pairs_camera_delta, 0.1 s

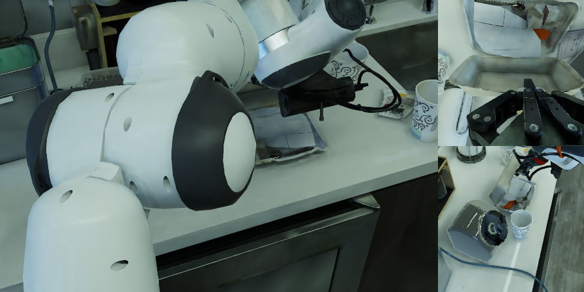R 99 -123 1158, -23 21 95, -94 22 -27, 0. Camera 859, 0 -74 -68

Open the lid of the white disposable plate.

position x=-3 y=-32 z=+27 rotation rx=-7.0 ry=+3.8 rz=-1.2 grip=+1
